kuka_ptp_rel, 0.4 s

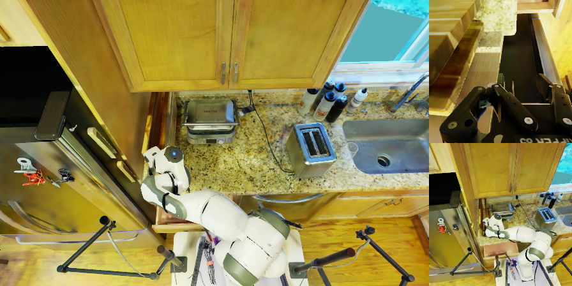R joints 27 -23 24 -146 35 145 -63, 409 -307 283, 44 -12 -89, 8 99 -9, 50. Camera 126 175 1414, -1 -51 -86, -100 3 0

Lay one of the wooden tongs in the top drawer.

PTP_REL {A1 9.61, A2 -4.68, A3 -14.81, A4 0.14, A5 25.52, A6 -1.84, A7 -24.05}
GRIP(49.7)
